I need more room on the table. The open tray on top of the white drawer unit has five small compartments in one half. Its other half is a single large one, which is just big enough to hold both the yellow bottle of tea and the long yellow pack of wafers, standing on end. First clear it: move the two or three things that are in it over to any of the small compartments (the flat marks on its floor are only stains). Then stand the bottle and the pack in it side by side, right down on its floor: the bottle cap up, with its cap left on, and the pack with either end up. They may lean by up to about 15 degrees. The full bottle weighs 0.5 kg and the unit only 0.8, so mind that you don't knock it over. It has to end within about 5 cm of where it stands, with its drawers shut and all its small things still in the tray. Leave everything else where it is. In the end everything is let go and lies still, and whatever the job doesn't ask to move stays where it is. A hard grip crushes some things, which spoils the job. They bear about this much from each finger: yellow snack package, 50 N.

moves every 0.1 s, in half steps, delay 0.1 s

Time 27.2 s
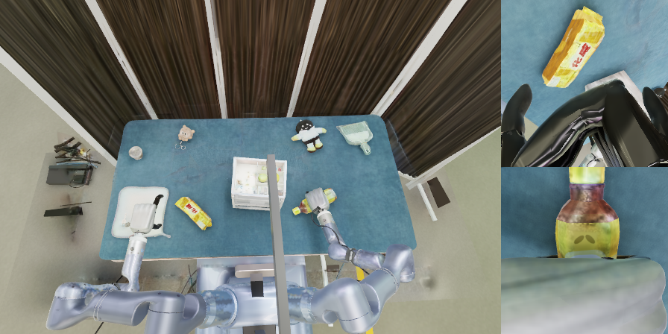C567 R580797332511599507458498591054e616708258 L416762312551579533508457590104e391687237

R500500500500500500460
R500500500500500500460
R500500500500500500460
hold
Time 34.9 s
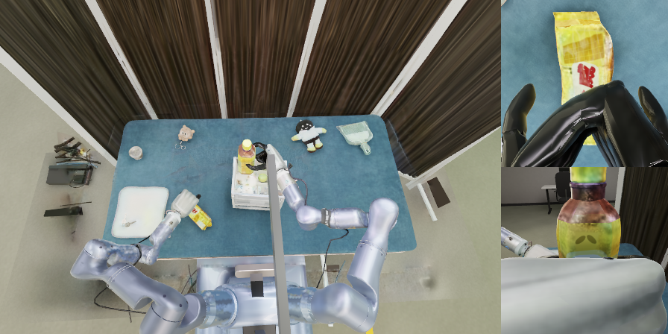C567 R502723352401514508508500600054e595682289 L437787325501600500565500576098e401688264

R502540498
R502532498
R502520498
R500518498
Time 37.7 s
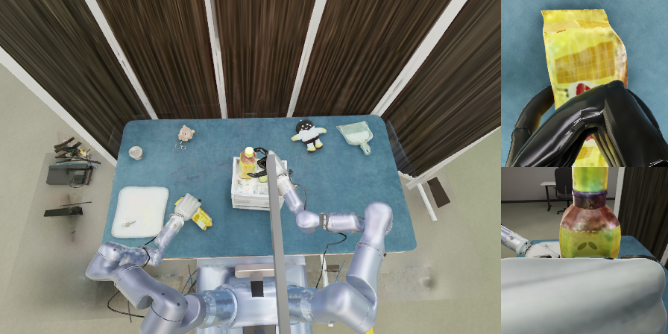C567 R506731351401515507507500600081e597688287 L437800325501600499565500576059e404700263

R530482499 L498498502500500500460
R524486499
R520486501
R518488501
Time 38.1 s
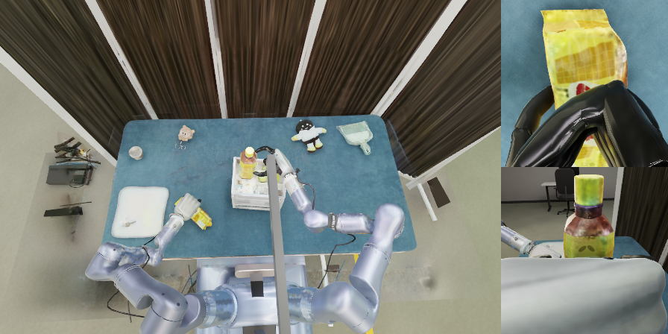C567 R511728351402515508508500600082e602684285 L437799325500600499565500576059e404700263

R514490499
R514492499
R514492501
R514492501
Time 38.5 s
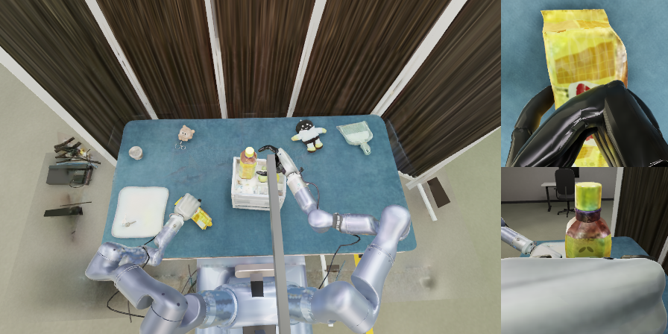C567 R513726351401515508508500600082e604682284 L437799325501600499565500576058e404699263

R510494500
R504498500
hold
hold
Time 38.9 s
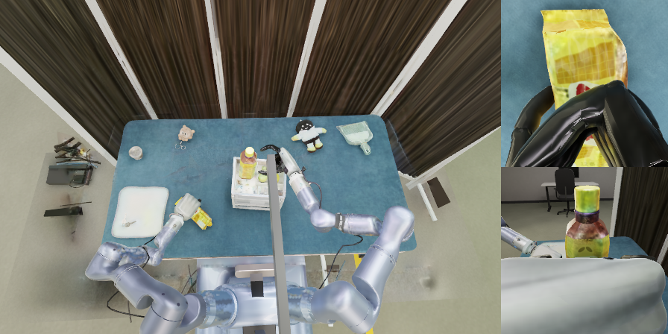C567 R514725351401515508508500600082e606681282 L437799325501600499565500576058e403698263

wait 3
R514504495502500496500 L508472498506502502490
R529508489504500492500 L514444497512506507490
R537512488504502490500 L522430499516506505490
R537510490504502490500 L522430499518508505490
R524506493502502494500 L516456499512506503490
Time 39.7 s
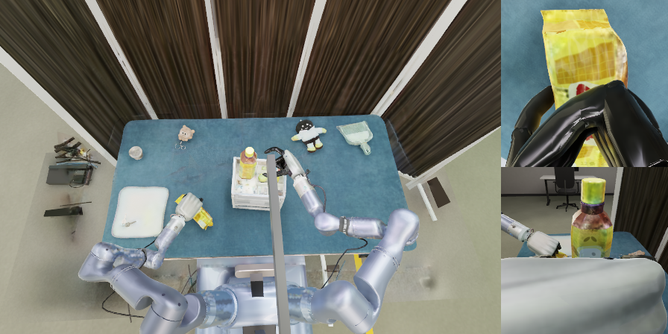C567 R519727348402520508508498600082e608681280 L440789325496600508569497573058e401695263

R522506493502502494500 L518456497514506505490
R527510489504500492500 L526446495519510511490
R524508493504502492500 L526452495518508505490
R524508493502502492500 L526454495518508505490
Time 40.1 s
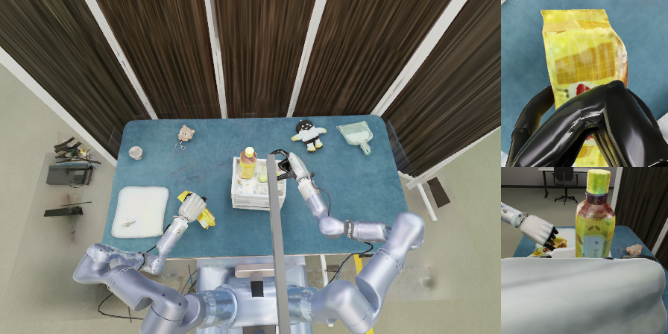C567 R524728347403524510509495600082e611680277 L445779324492598520573493568058e400692261

R526508491502500492500 L528444493521512511490
R524508493502502494500 L528452495518510507490
R522508491502500494500 L526452495518510507490
R527508489504500492500 L530444493522512509490
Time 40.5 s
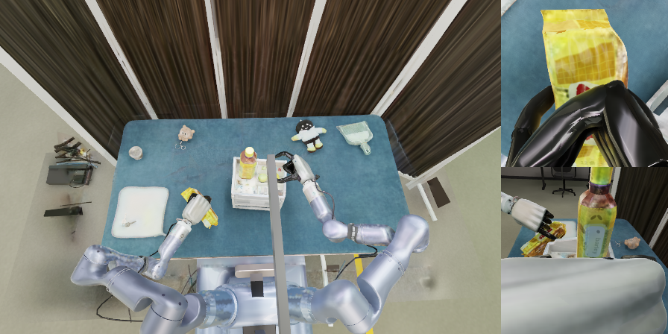C567 R528729345405528511509493599082e613679275 L450769324487593534579489560058e399692260

R524510491502502492500 L528452495520510505490
R522508491502502492500 L524452495520510507490
R528508491504502492500 L530444493521512511490
R524508493504502494500 L528452495518510507490
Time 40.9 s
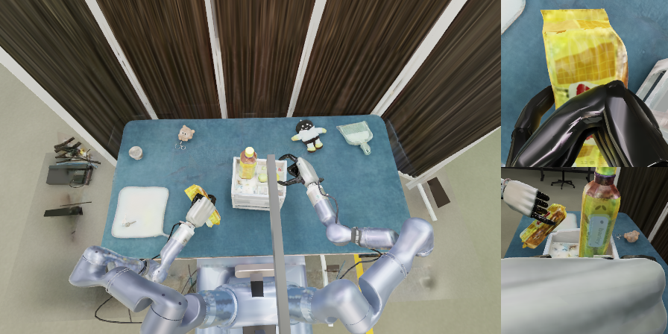C567 R534731343406533512509490599082e615678272 L457757322484585551585486550058e399691260

R524508491502500494500 L526452495518510507490
R527508489502500492500 L530442495522512509490
R524508491502500492500 L528450495518510505490
R522508491502500492500 L528452495520510507490
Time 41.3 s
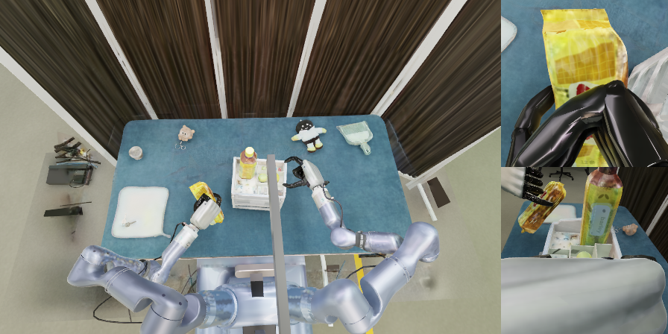C567 R538732341408536513509488599082e617678269 L461748322484578561589485543058e399689260

R527508489504502492500 L532442496523512511490
R522508491502502494500 L528450497518512507490
R524508491502502494500 L528450499520512507490
R527508489504500492500 L532442500525512511490
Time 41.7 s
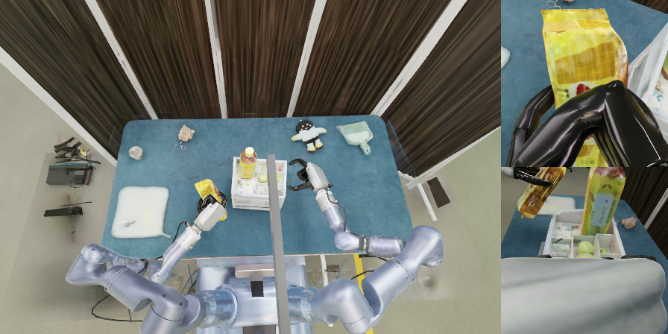C567 R543734339410541515510485598082e619678266 L468738321484565574594487532058e399687261

R522508491502500492500 L528452497518510507490
R524508491502502492500 L532456502520512507490
R531510487504502492500 L540448508528514509490
R524508491502502494500 L530462507520510505490
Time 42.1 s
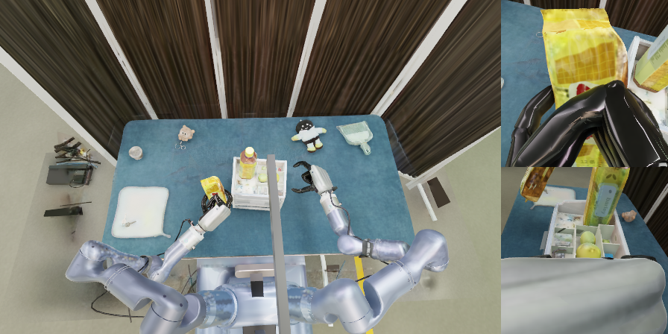C567 R548735337412545516509483598082e621677263 L475727321487551585597489521058e400685263

R524506493502500492500 L531470512520510507490
R529508489504500490500 L543466518526514509490
R535514486504502490500 L557462525532516510490
R537512488504502490500 L557468531534516510490
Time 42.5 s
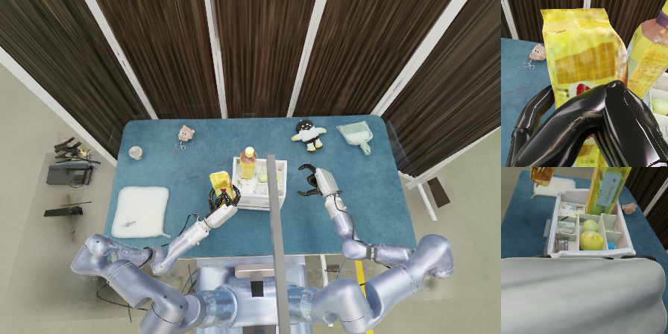C567 R553737335415549518509480598082e623677259 L482721325492535593599492511058e403686268

R537510490504502490500 L555474531530516507490
R531510489502502492500 L545478526526512507490
R524508491502502492500 L537482520522510505490
R514504497 L521490511512506503490
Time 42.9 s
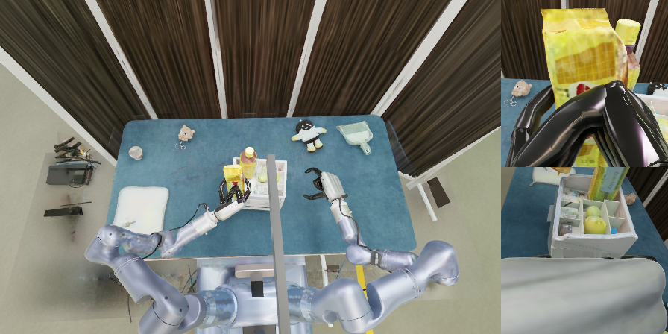C567 R559739333418553520509478597082e624676256 L492717330500518598600496501058e408687274

R512502497 L518490509510504502490
R512504495502500496500 L517490511510504502490
R514506495 L519490511510506502490
R512504497 L516492509510504500490
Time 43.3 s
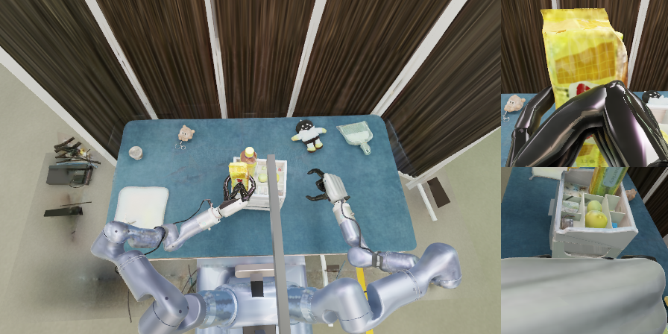C567 R561739332419555520508476597082e625676254 L495715332503512599600498497058e411688276

R510504498 L514492509508504500490
R510506496500500496500 L512492507508504500490
R508504496 L512490507508502502490
R510504496500500496500 L512492507508502500490
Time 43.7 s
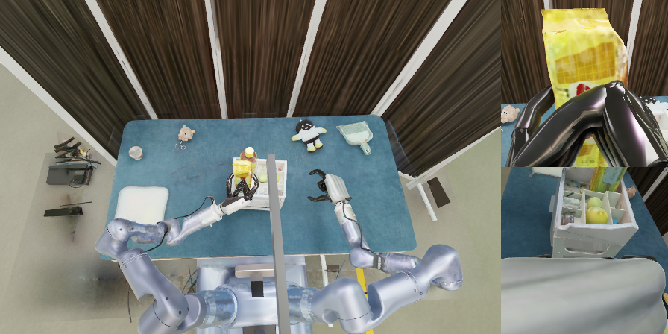C567 R562739332419555521508476597082e625676253 L497714334505507600600500495058e413688278

R506502498 L508494506
R504502498 L504498502
hold
hold
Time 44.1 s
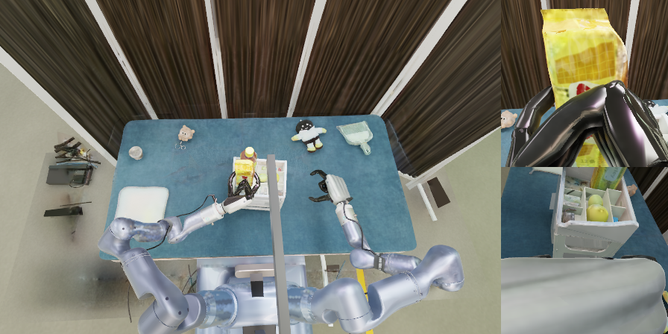C567 R563740332420556521508476597082e625675253 L498714334506505600600500494058e414689279

L500496500
L500496500
hold
hold
hold
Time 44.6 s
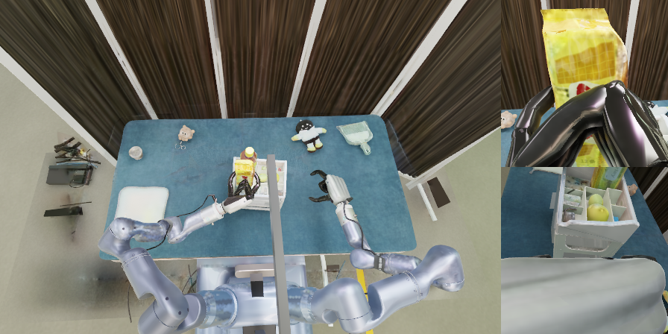C567 R563740331420557521508476597082e625675253 L498714334506504600600500494058e414689279

hold
L500506502
L500512504
L500512504
L500514504
L500516504
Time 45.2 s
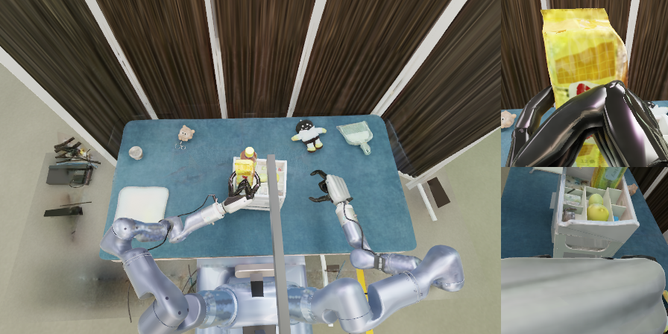C567 R563740331420557521508476597082e625675253 L499715335506504600600499494058e415691279

L500516502
L500514502
L500516502
L500514502
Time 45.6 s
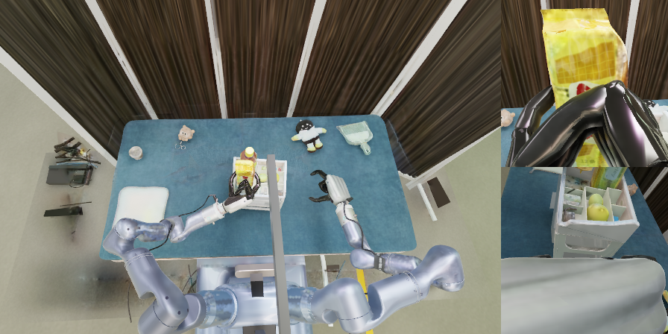C567 R563740331420557521508476597082e625675253 L499718336506504600600500494058e415692279

L498516502
L498516500
L498516500
L500516500
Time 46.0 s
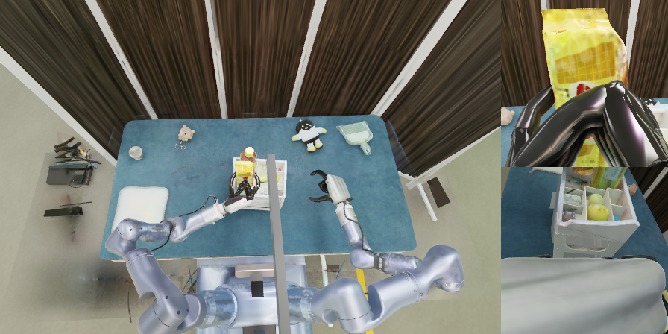C567 R563740331420557521508476597082e625675253 L499720336506504600600500494058e416695279

L500518500
L500516498
L498516500
L498516500
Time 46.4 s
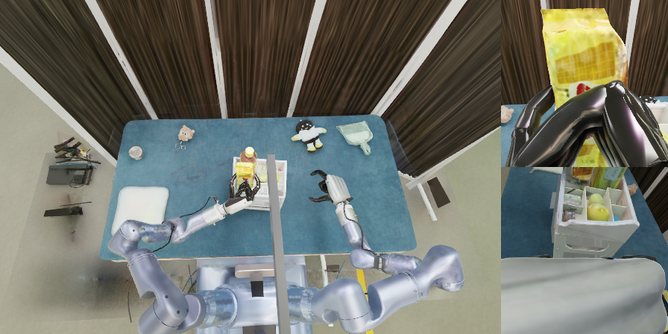C567 R563740331420557521508476597082e625675253 L499723336506504600600499494058e417697279

L498516500
L500516500
L500516500
L500516498
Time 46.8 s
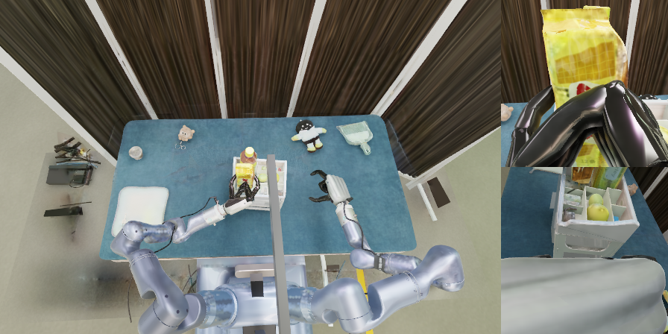C567 R563740331420557521508476597082e625675253 L499726336506504600600500494058e418699279

L498516498
L498516500
L498516500
L500516500
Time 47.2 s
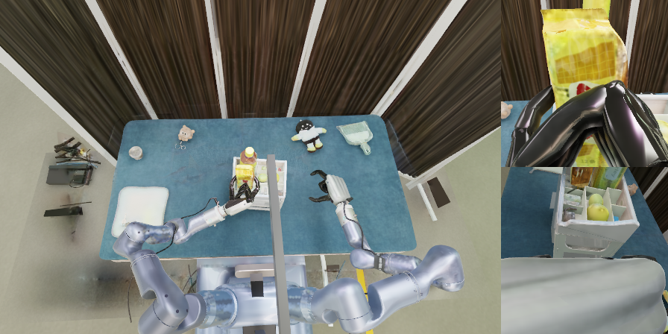C567 R563740331420557521508476597082e625675253 L499728336506504600600500494059e419702278

L500516500
L500516500
L498516500
L498516498
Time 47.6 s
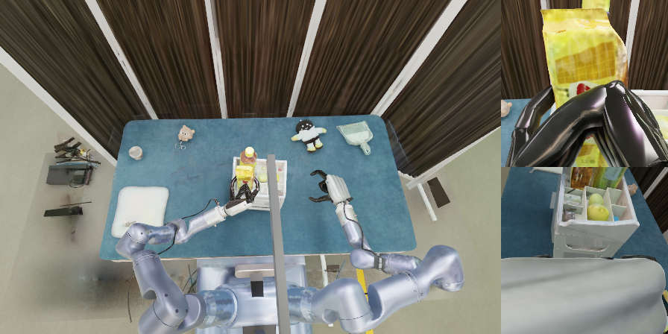C567 R563740331420557521508476597082e625675253 L499731336506504600600500494059e420704278

L498516498
L500518500
L500522500
L500500500500500500490
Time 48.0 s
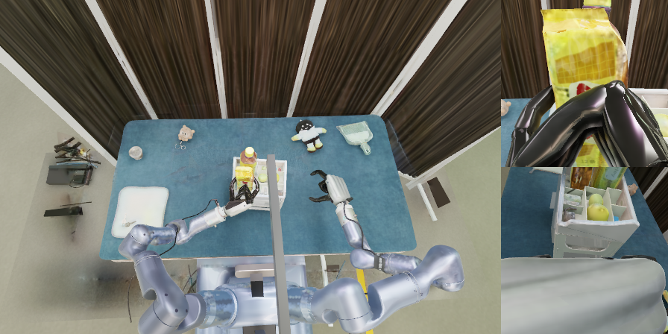C567 R563740331420557521508476597082e625675253 L498732336506502600600498494059e421706277

hold
hold
hold
hold
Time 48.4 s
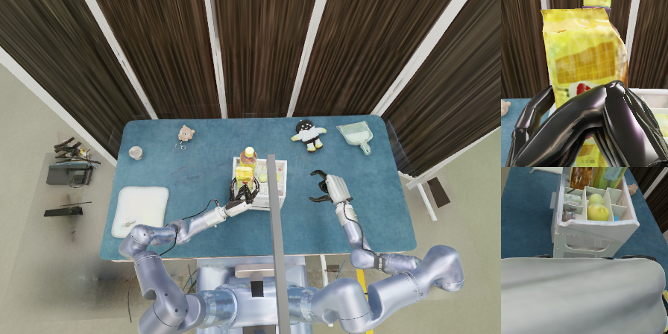C567 R563740331420557521508476597082e625675253 L499732336506503600600498494059e421706277

L500502500500500500534
L500502500500500500534
L500502500500500500525
L500502500500500500506
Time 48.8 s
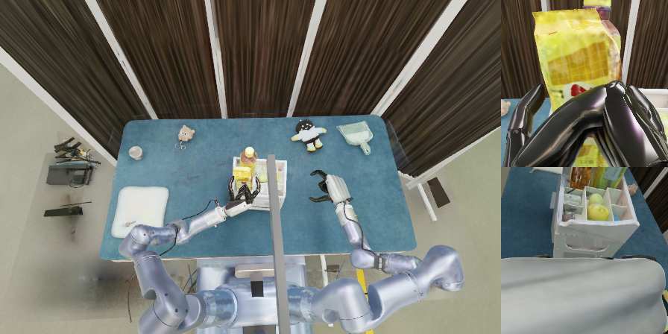C567 R563740331420557521508476597082e625675253 L499732336506503600600498494081e421706277

hold
hold
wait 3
L498498494
L498494490
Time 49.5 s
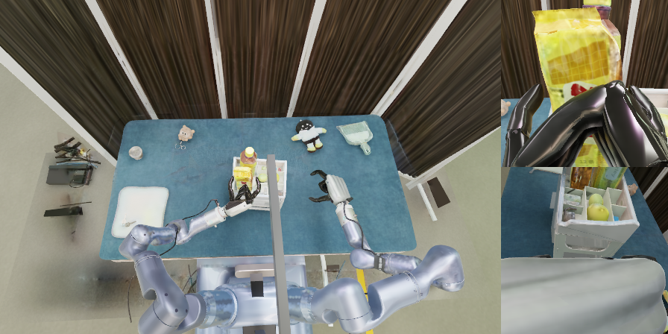C567 R563740331420557521508476597082e625675253 L498732336506503600600498494082e421706277

L499484476
L498476466
L496468454
L495464448
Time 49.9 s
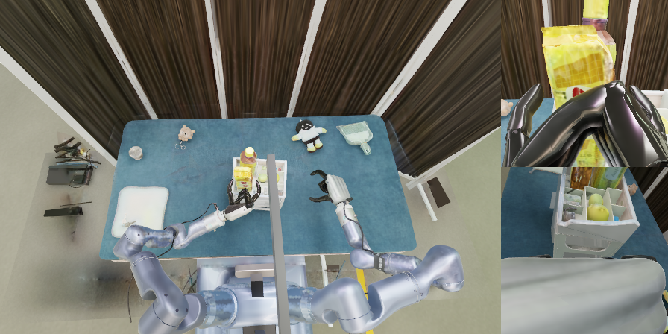C567 R563740331420557521508476597083e625675253 L498727329506502600600498494082e416702276

L495464446
L495464448
L497466448
L496468450
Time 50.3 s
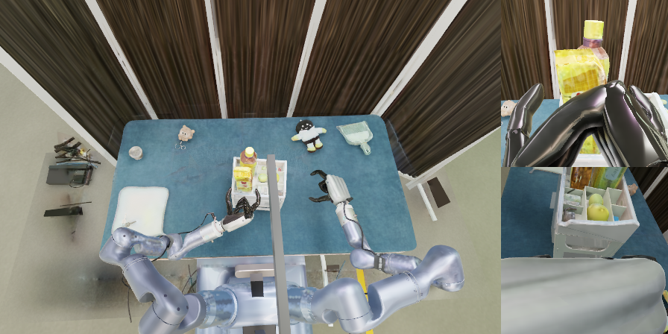C567 R563740331420557521508476597083e625675253 L497719318506502600600498494082e411698273

L497482472
L498496492
hold
hold
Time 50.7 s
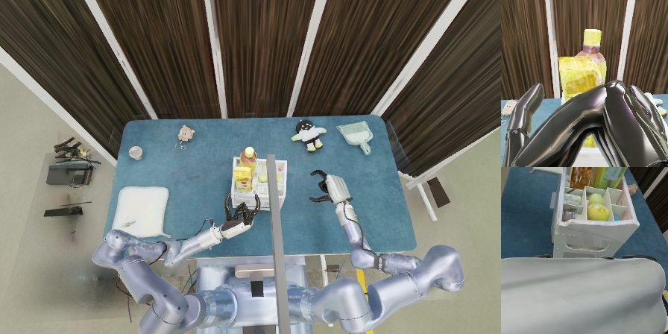C567 R563740331420557521508476597083e625675253 L497717315506502600600498494082e408696271

hold
hold
hold
hold
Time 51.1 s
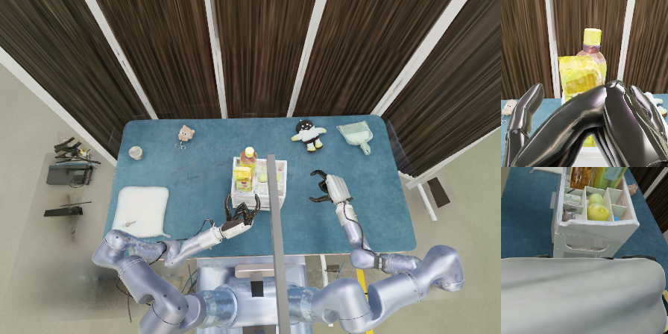C567 R563740331420557521508476597083e625675253 L497717315506503600600498494082e408696271

hold
hold
hold
hold
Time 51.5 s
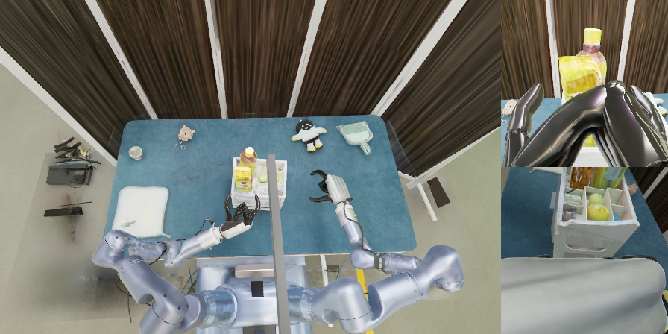C567 R563740331420557521508476597083e625675253 L497717315506503600600498494082e408696271

hold
hold
hold
hold
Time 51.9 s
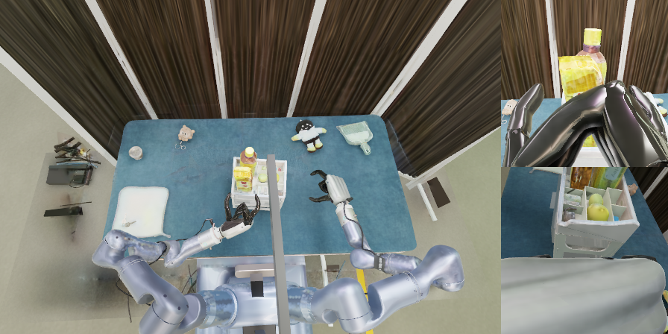C567 R563740331420557521508476597083e625675253 L497717315506503600600498494082e408696271

done
